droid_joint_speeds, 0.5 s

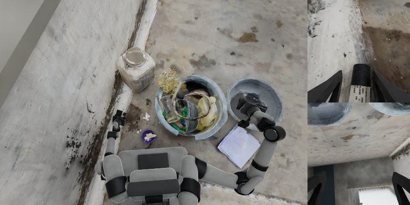R joints 39 78 94 -103 -49 -76 -38, 364 -540 523, 73 -23 -64, 40 91 13, 89. L joints 9 23 -5 -81 6 7 -21, 497 226 32, 75 -32 -57, -39 -92 0, 43. Camera 61 -8 1404, 36 -2 -93, -7 -100 -1

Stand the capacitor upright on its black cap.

[0.00, 0.00, 0.00, 0.00, 0.00, 0.00, 0.00, 0.00, -0.01, -0.04, 0.00, 0.09, -0.04, -0.08, 0.00, 0.57]
